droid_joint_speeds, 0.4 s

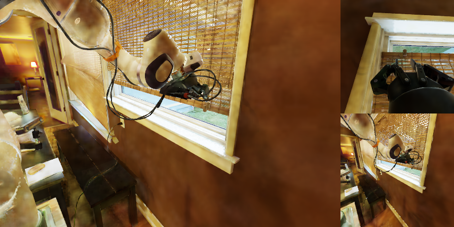R joints -3 -5 -3 -131 -1 174 -1, 663 -66 224, 74 -6 -67, 6 100 -3, 49. Camera 66 -483 386, 66 68 -31, 72 -70 1

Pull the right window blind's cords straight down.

[-0.02, 0.14, 0.02, 0.17, 0.04, -0.02, -0.03, 0.45]
